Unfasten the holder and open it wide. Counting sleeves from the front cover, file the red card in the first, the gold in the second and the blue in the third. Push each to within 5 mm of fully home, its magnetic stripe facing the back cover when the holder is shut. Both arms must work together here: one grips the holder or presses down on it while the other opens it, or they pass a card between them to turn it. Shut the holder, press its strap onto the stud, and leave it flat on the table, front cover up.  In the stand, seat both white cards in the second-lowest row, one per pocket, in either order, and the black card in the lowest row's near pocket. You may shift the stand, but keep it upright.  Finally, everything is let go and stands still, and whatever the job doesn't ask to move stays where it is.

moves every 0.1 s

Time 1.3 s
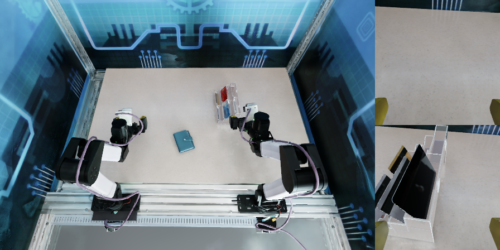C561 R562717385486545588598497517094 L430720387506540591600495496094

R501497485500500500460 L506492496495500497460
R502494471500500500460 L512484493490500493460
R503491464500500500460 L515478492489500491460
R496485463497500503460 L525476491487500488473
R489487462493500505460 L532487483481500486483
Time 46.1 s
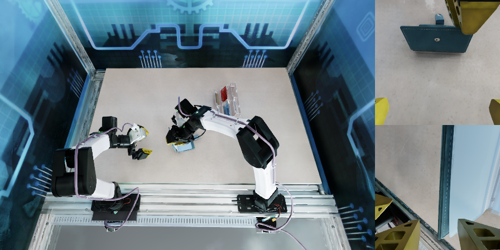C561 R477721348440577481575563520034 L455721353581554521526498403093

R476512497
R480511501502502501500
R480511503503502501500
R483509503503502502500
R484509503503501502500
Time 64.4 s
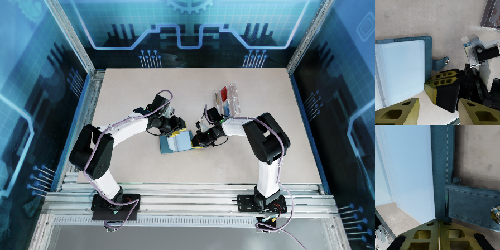C561 R502739353432572488571569513000 L491718365562578511576437518037

R502504498 L502488500
R502504498 L501495499
R502504498
R502504498
R502504498
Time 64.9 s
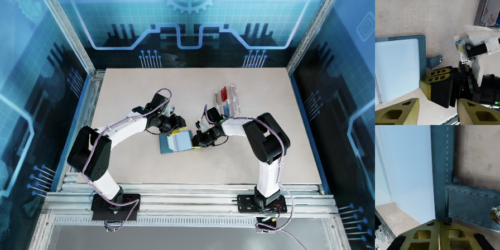C561 R502739353432572488571569513000 L491716364563577512575436517037

R502504498
R502504498 L489501498
R502504498 L477502495
R502504498 L465503492
R502504498 L458507486
R502504498 L456515481497501502500
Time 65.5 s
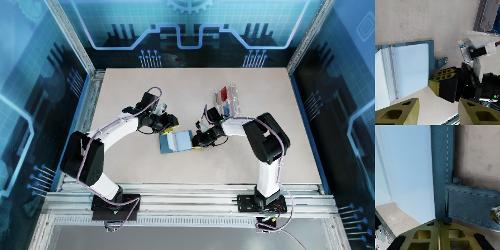C561 R502739353432572488571569513000 L482713365564575515574434516037

R502504498 L456519479496502502500
R502504498 L463519480496502502500
R502504498 L476525482496503501500
R502504498 L488530484497503501500
R502504498 L497532487497503500500
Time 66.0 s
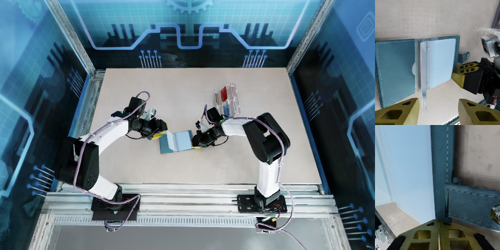C561 R502739353432572488571569513000 L471719361563577513575436517037

R502504498 L501530493
R502504498 L505527499
R502504498 L506529500
R502504498 L511526500
R502504498 L516521499
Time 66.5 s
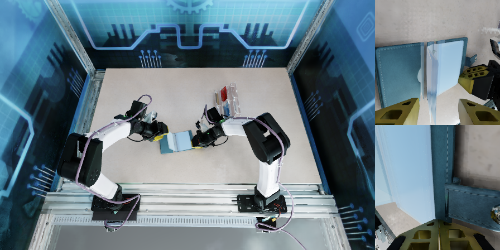C561 R502739353432572488571569513000 L472724362563576513575435515037

R502504498 L521517499
R502504498 L521514501497498501500
R502504498 L519513504497497502500
R502504498 L517513506497496502500
R502504498 L514516505497496503500
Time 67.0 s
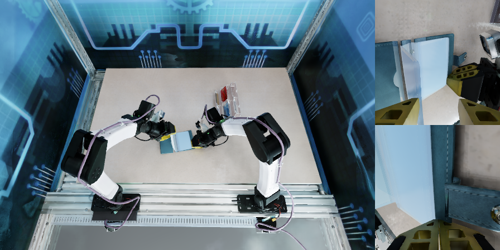C561 R502739353432572488571569513000 L480723362566574512573433513037

R502504498 L507518503497496504500
R502504498 L505519503497496504500
R502504498 L505519502496496505500
R502504498 L506519503496496505500
R502504498 L506519503496496505500
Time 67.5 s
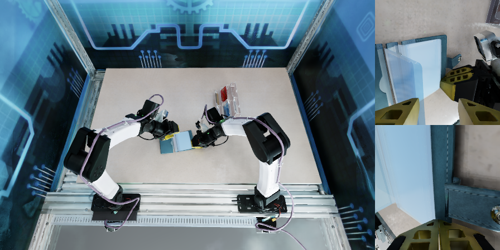C561 R502739353432572488571569513000 L484723363566574512573433513037

R502504498 L504519502497496505500
R502504498 L502519502497496505500
R502504498 L500518501497496505500
R502504498 L499518501497496505500
R502504498 L498518501497496504500
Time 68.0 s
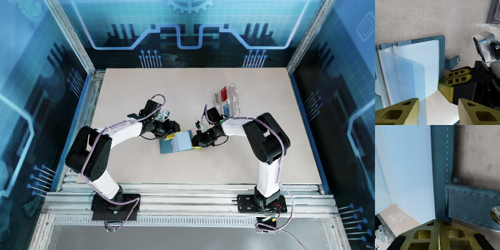C561 R502739353432572488571569513000 L485723363566574512573433513037

R502504498 L498518501497496504500
R502504498 L498517501497496504500
R502504498 L497517500497497504500
R502504498 L495514498497497504500
R502504498 L498505497
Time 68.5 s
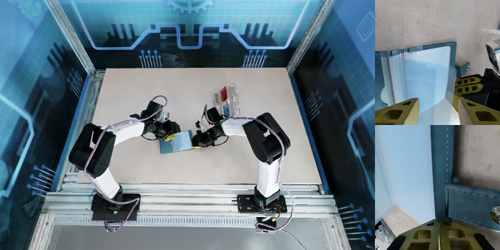C561 R502739353432572488571569513000 L485728364562577512575436517036

R502504498 L500500497
R502504498 L500500496
R502504498 L500499497
R502504498 L500499498
R502504498 L501497499
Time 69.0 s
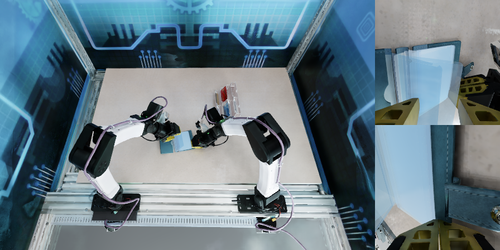C561 R502739353432572488571569513000 L484729363562578512576437519036

R502504498 L501496500
R502504498 L501496500
R502504498 L502496500
R502504498 L502496500
R502504498 L502496500
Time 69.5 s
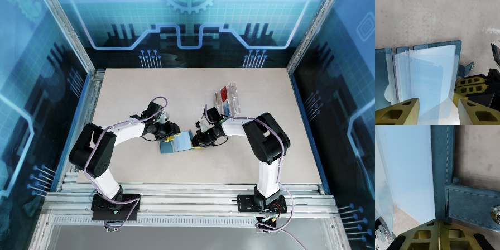C561 R502739353432572488571569513000 L484729363562578512576437519036

R502504498 L502496500
R502504498 L502496500
R502504498 L501496500
R502504498 L501497500
R502504498
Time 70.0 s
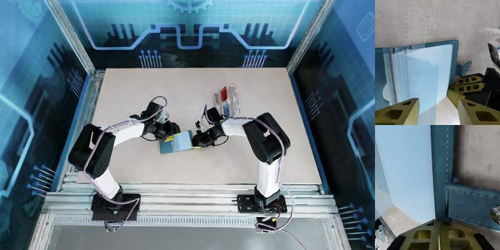C561 R502739353432572488571569513000 L485728363562577512575437518036

R502504498
R502504498
R502504498
R502504498 L504501501
R502504498 L508503502
R502504498 L511504503
R502504498 L513506506
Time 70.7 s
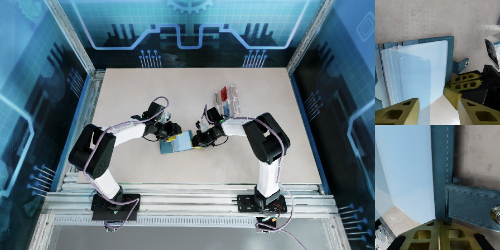C561 R502739353432572488571569513000 L487727362563576511575436517036

R502504498 L512509508
R502504498 L512512510
R502504498 L512513512
R502504498 L512512513
R502504498 L510512514502498502500
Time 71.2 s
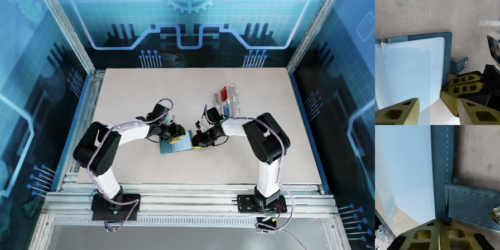C561 R502739353432572488571569513000 L491730362564576509574435517036

R502504498 L508513515502498502500
R502504498 L506515515502497502500
R502504498 L506517514502497502500
R502504498 L504513513502497503500
R502504498 L502511512501497503500
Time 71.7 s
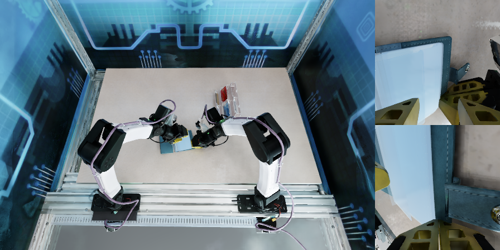C561 R502739353432572488571569513000 L493733363565575510574434516036

R502504498 L500503511501497503500
R502504498 L500496511501497503500
R502504498 L493484509501498503500
R502504498 L486473506501498503500
R502504498 L485477505500498503500
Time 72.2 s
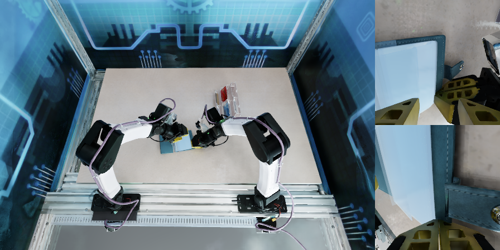C561 R502739353432572488571569513000 L493729362565575510574434517036

R502504498 L488484505501498503500
R502504498 L491495507501499503500
R502504498 L492501505500499504500
R502504498 L493500506500499503500
R502504498 L493500507501499503500
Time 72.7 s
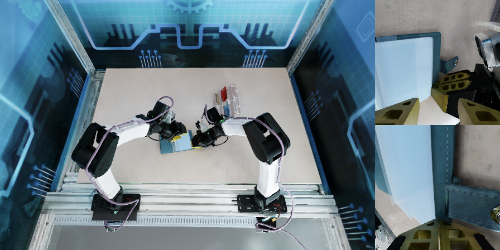C561 R502739353432572488571569513000 L492726362564576510574435518036

R502504498 L494499508501499503500
R502504498 L496499507
R502504498 L498501504
R502504498 L498503501
R502504498 L498504500
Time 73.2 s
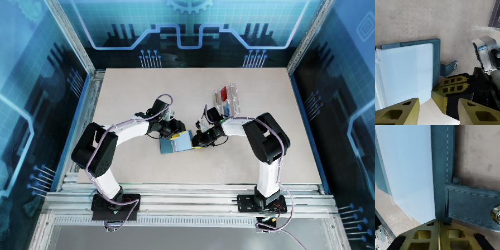C561 R502739353432572488571569513000 L491725364563577512575436517036

R502504498 L499503500
R502504498 L500503500
R502504498 L500503500
R502504498 L500502500
R502504498 L500502500
R502504498 L500502500
R502504498 L500502500
R502504498 L500502500
R502504498
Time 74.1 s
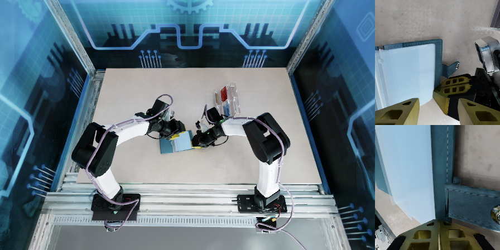C561 R502739353432572488571569513000 L490726364562577512575437517036

R502504498
R502504498
R502504498
R502504498 L499509498500501499478
R502504498 L497518497500503499478
R502504498 L496526495500504499488
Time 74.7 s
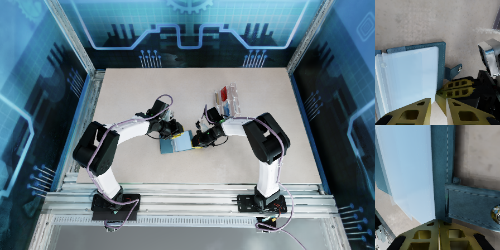C561 R502739353432572488571569513000 L490728365562578511576437517015

R502504498 L495531491500506499500
R502504498 L498522491500505498500
R502504498 L502513493501505497500
R502504498 L505507496502504496500
R502504498 L505508496502503497500
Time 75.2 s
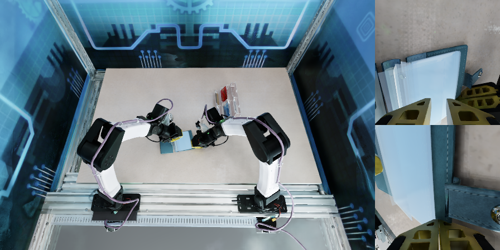C561 R502739353432572488571569513000 L488735364561578510577438515015

R502504498 L503511494500503497500
R502504498 L505510493500503498500
R502504498 L507509492499502498500
R502504498 L509509491
R502504498 L509509492
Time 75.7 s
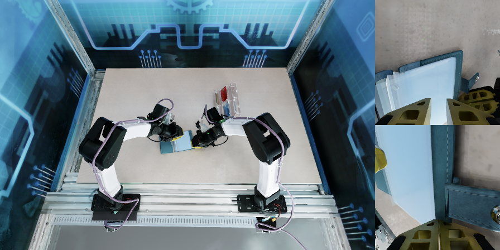C561 R502739353432572488571569513000 L490735366563576512575435513015

R502504498 L511509491497501500500
R502504498 L513509491497501501500
R502504498 L511509491496501501500
R502504498 L510509491496501501500
R502504498 L510509492496500502500
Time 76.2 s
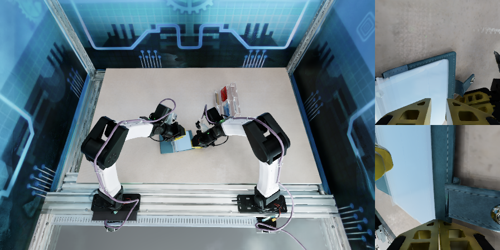C561 R502739353432572488571569513000 L493735366564576512575435512015

R502504498 L509509491496500502500
R502504498 L507509491496500502500
R502504498 L504509490496500502500
R502504498 L503509491496500502500
R502504498 L503509491496500502500
R502504498 L503509491496500502500
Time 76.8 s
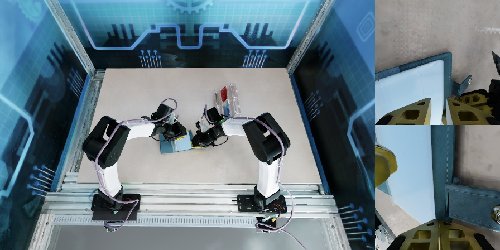C561 R502739353432572488571569513000 L494735366565576511575434512015

R502504498 L502509491497500502500
R502504498 L500509491497500502500
R502504498 L498509492497499502500
R502504498 L496508493497499502500
R502504498 L495508494497500502500
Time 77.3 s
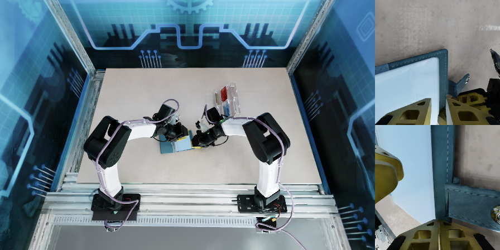C561 R502739353432572488571569513000 L496735365565575510574434512015

R502504498 L495508494497500502500
R502504498499500498519 L495496496498500502500
R502504498499500498519 L495484499498500502500
R503505498499500497515 L496484500
R506509499500501494500 L496485500
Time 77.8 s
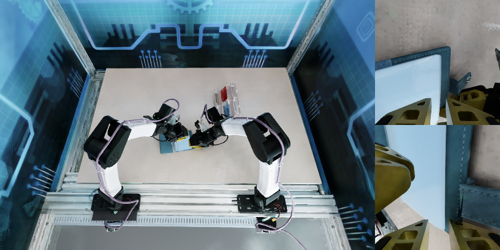C561 R500737353429570487568572513018 L496735365564577508575436514015

R507510499500501494500 L493482501
R507510499500501494500 L490479501
R506496500500501494500 L486476501507504499500
R505482501500501494500 L484474501513509499500
R515472503500501494500 L483472503519513498500
